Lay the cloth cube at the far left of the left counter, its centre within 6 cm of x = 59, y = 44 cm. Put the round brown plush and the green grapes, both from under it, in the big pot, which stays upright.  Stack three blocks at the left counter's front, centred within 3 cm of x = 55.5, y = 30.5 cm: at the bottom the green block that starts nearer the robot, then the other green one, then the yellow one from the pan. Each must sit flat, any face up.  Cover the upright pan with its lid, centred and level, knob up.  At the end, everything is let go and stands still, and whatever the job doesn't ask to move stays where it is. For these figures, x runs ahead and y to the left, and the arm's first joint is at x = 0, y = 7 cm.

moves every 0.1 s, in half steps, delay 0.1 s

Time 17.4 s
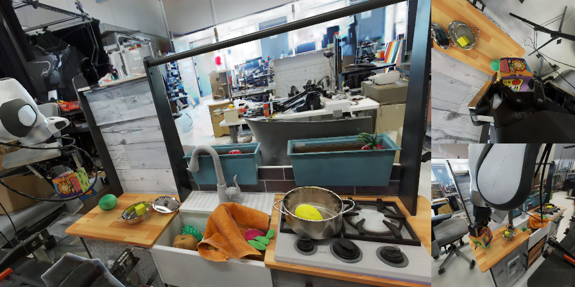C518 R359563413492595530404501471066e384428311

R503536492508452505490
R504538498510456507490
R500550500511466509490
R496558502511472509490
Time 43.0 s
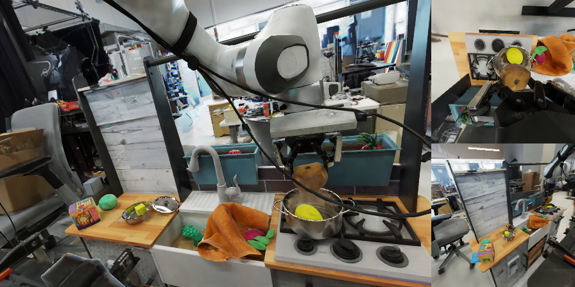C518 R544570360507600506405505530068e450456294

hold
R499496502
R499506504501498498490
R499516504
R501538510502494497490
R506558513502490497490
R509574515503490495490
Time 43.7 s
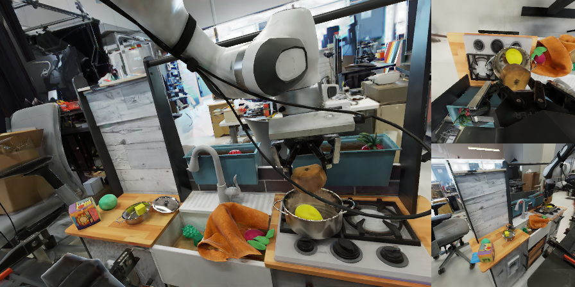C518 R543572360507600505405505530068e450456294

R513578516503492495490
R517572518503494495490
R521552519503494495490
R521544519505494496490
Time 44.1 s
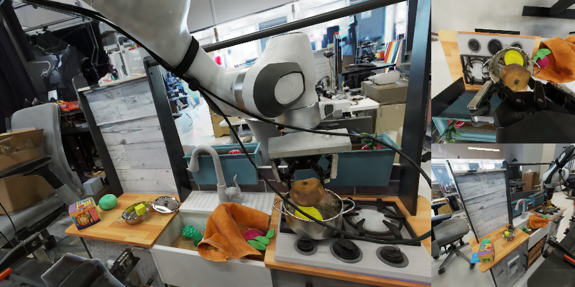C518 R542580360507600505404505528068e451461295

R517550511504496498490
R516554505
R516554505
R514552504
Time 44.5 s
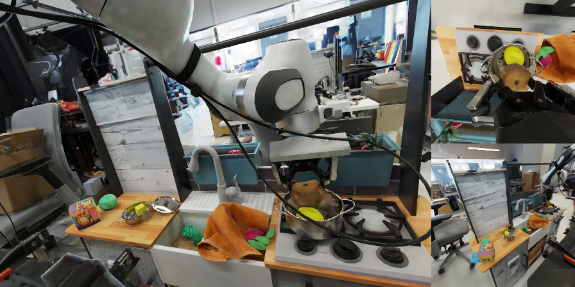C518 R543583362508600505404506528068e451464296

R512556500
R510558499
R508558495
R507556493
